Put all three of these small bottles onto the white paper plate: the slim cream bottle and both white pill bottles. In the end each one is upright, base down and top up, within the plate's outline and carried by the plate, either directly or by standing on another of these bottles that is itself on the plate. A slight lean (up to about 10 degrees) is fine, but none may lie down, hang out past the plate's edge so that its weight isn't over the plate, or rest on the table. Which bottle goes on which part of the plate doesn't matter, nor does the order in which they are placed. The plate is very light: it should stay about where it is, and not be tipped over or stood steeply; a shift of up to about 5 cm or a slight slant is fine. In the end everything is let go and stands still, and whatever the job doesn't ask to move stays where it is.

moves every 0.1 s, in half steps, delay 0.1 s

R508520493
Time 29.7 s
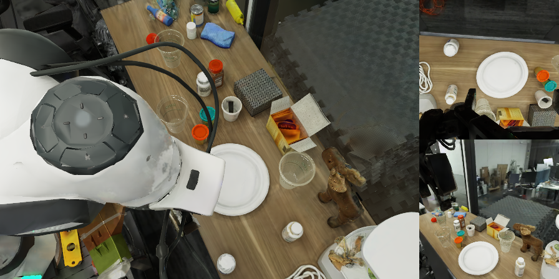C565 R486635289506599513451491587081e366553255

R516540487
R531574475496502501500
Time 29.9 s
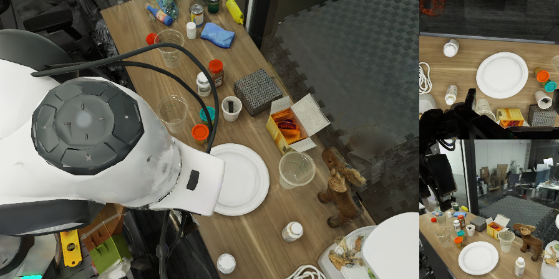C565 R486635289505599513451491587081e366553255

R546604465
R557630454492502501500
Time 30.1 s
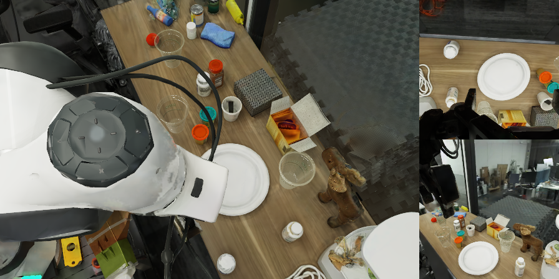C565 R487640288505599513452491587081e369552256

R565648447488502502500
R570656443486504503500
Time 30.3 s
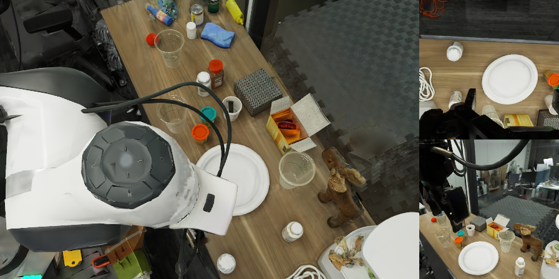C565 R491649285505599512453492588081e375551258

R572658442484504504500
R574658441485502506500
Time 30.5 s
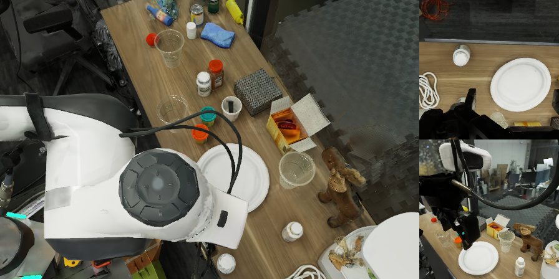C565 R495661281504599509455493589081e384549261

R576658441487502505500
R577658444489502504500
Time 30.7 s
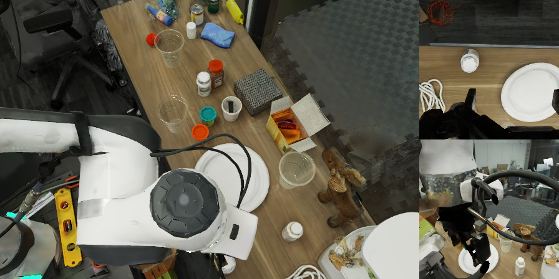C565 R498672277502600506456496590081e394548265

R579660448488504502500
R571654456490502502500
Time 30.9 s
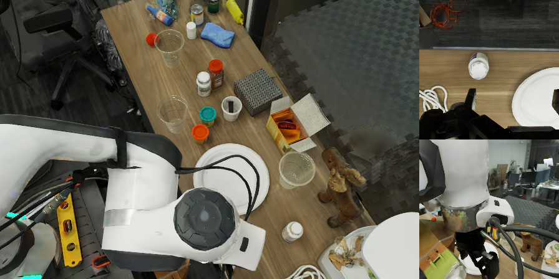C565 R502683274501600504457497590081e406550269

R563648463492502501500
R550622474
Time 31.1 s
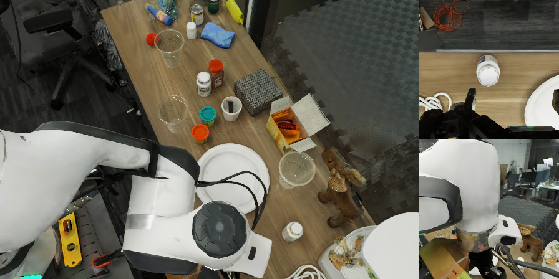C565 R506695271500600501458499591081e418553274

R540598482
R531560492
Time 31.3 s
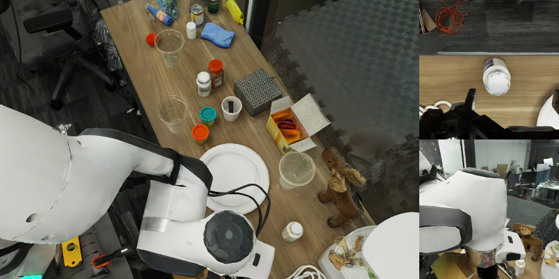C565 R508704269499600500458500591081e427557277

R526528496
R523506500
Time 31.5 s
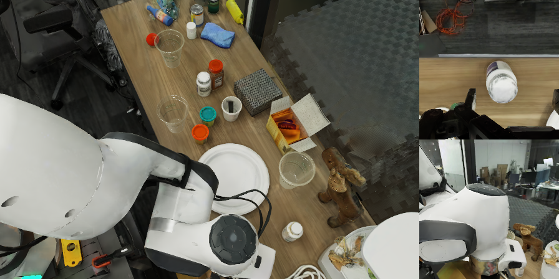C565 R509710268499600499458501591081e432560279

R520496501
R518494502
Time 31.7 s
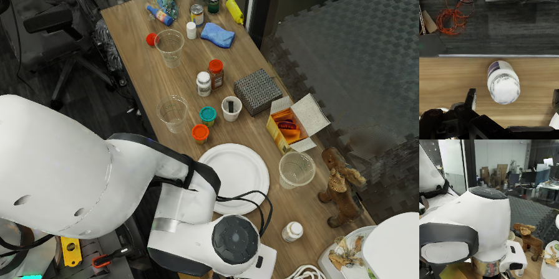C565 R509710268499600498458501591081e433560279

R513496501
R511496500
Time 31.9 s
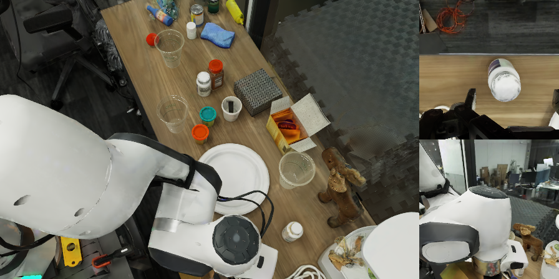C565 R510710268499600499458501591081e433560279

R506498500
hold
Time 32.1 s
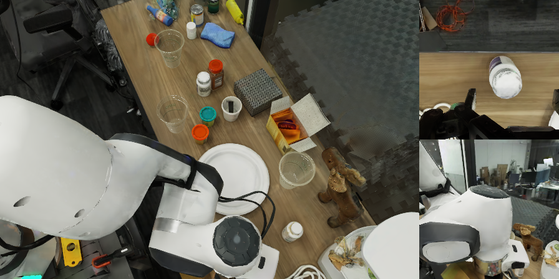C565 R511710268500600499458501591081e433560279

hold
hold
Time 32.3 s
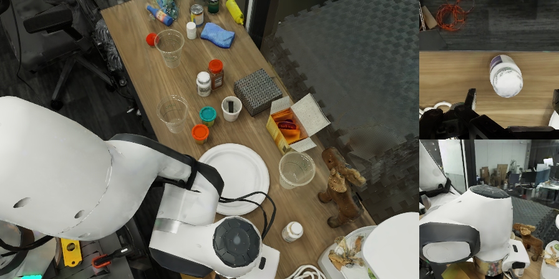C565 R511710268501600499458501591081e433560279

hold
R499524498
R500546494
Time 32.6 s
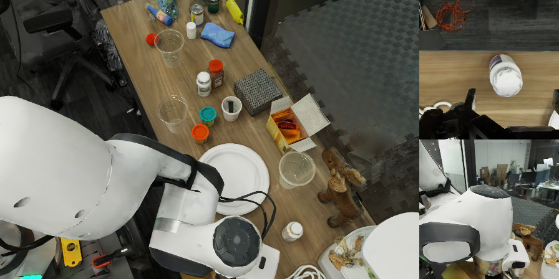C565 R512710268501600500458501591081e434561279

R500578494
R499602492
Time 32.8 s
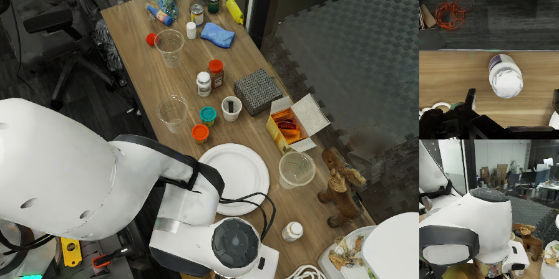C565 R511712268501600500458500591081e435562279

R502600493
R504588494
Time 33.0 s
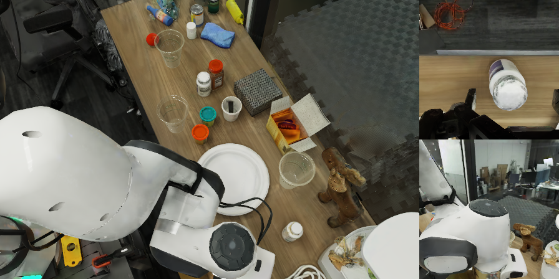C565 R511719268501600500458500591081e440565279

R507558497499498503492
R510530498498498501492
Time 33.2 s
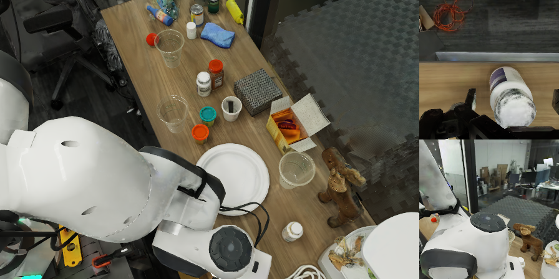C565 R510725267500600500458500591080e444569279

R511510500500498500485
R509500501500500500492
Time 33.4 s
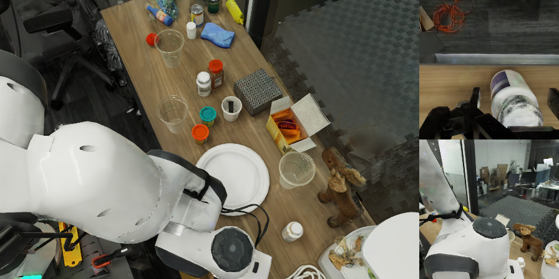C565 R511728267500600499458501591072e446571280

R504498500500500500485
R502500499500500500492
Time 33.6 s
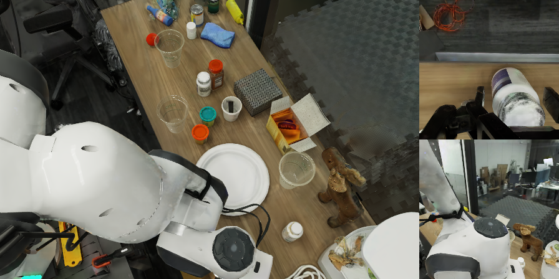C565 R511728267500600499457501591064e447571280

R500502500500500500460
R500502500500500500460
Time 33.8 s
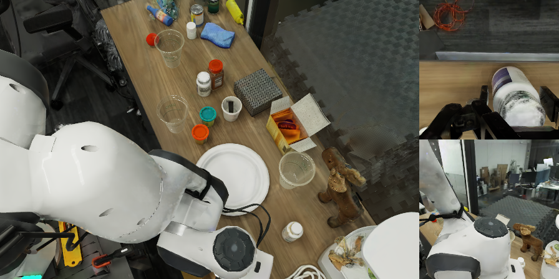C565 R512728267500600499457501591055e447571280

R500502500500500500460
R500502500500500500460
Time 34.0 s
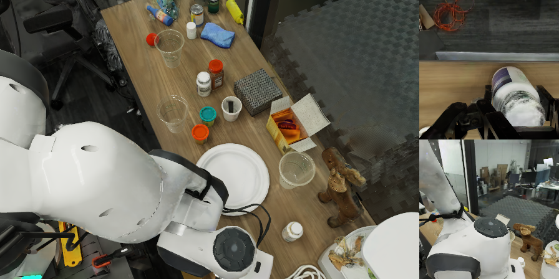C565 R512728267500600499458501591048e447571280

R498490501500500500460
R498478501500500500460
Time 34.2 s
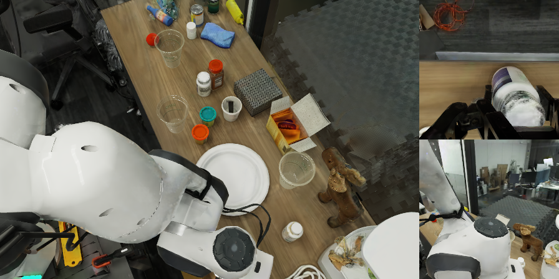C565 R512728267500600499458501591048e447571280

R500454504
R501432508
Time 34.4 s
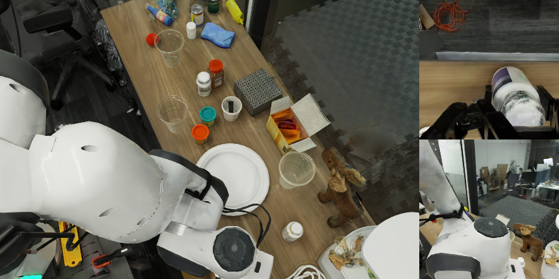C565 R512727267501600499458501591048e446571280

R500420522
R497416536
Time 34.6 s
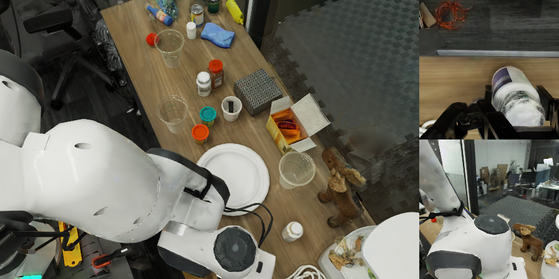C565 R513725267502600499457501590048e445569280

R489436532
R481456522
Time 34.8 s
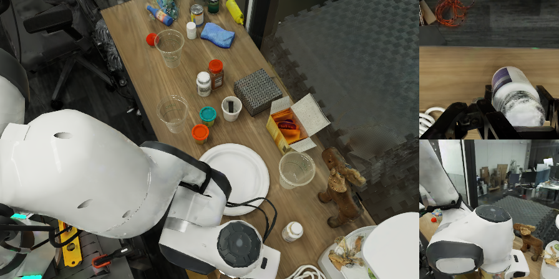C565 R515720270502600500457501590048e442567280

R476474509
R474484499498502505490
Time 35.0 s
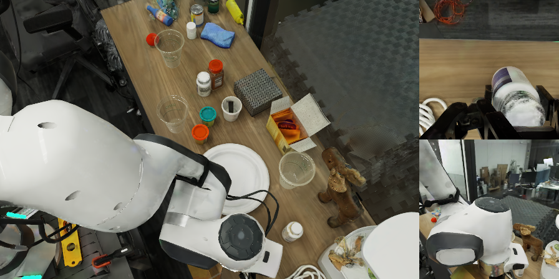C565 R515717272503600500457501590048e440565281

R476486499498502505490
R477486500498502505490
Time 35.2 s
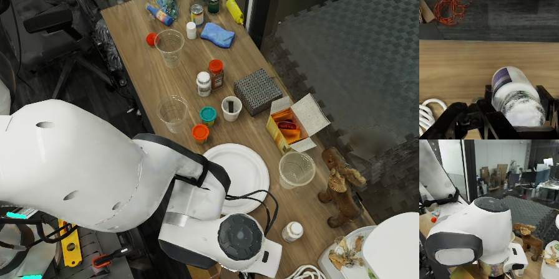C565 R515717271502600500457501590048e440565281

R482486503
R487486505
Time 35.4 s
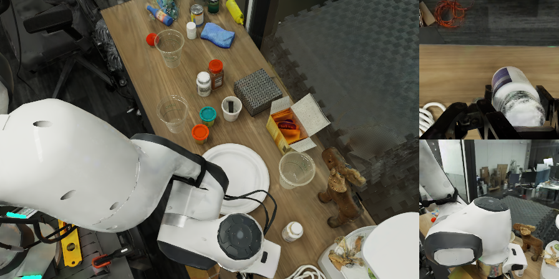C565 R513717271501600499457501590048e439565281

R493490503
R498496501
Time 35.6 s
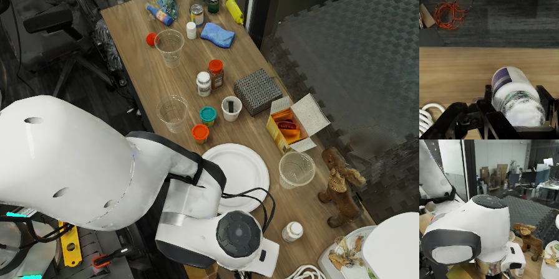C565 R512716272500600499457501590048e438564281

hold
R501504497
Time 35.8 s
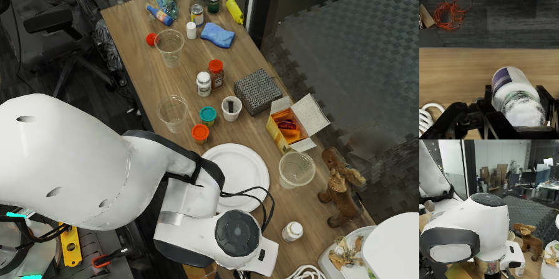C565 R512715272500600500458501591048e437563281

R504504499
R504504499
R504504499
R504504499
R504504499
R504504499
R504504499
R508504521
R512504542
R520506586
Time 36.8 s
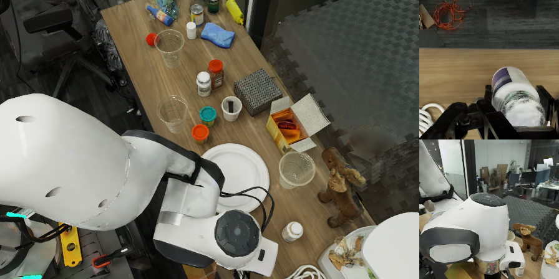C565 R512715272500600499458501591048e437563281

R527506620
R535508652
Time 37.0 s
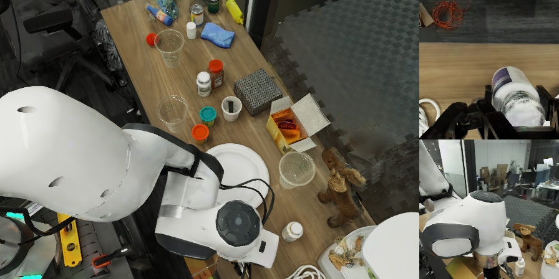C565 R513715278501600499457501590048e437563283

R538510665
R541512668
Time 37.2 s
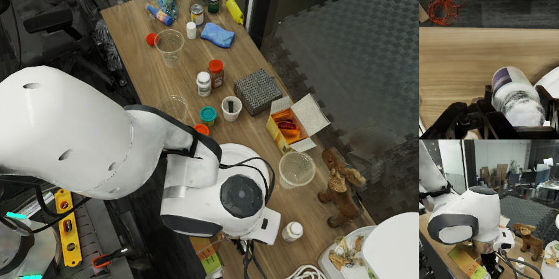C565 R515714289501600500457501590048e437564287

R543514668
R543522661
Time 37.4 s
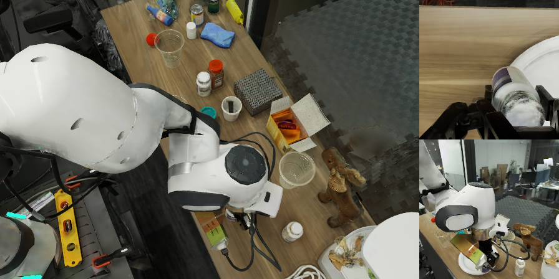C565 R517714303501600500457501590048e438566292

R543530655
R539548629
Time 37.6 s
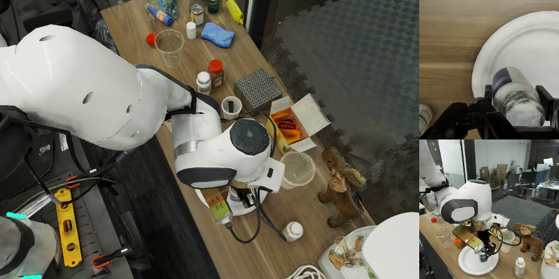C565 R519715315501600500457500590048e439569297

R534564605
R527572565
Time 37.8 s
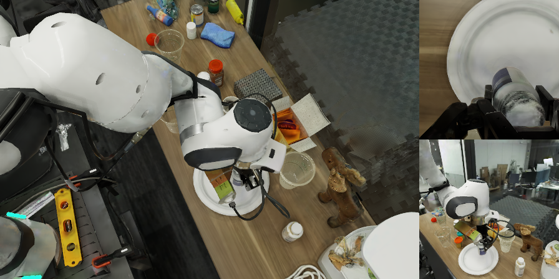C565 R521717325501600500457501590048e440572302

R522574534
R517554517
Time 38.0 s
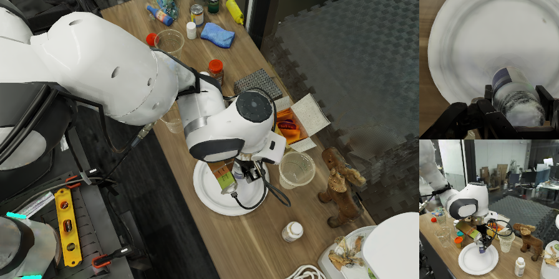C565 R522722330500600499457501590048e443576305

R515532511
R515514511
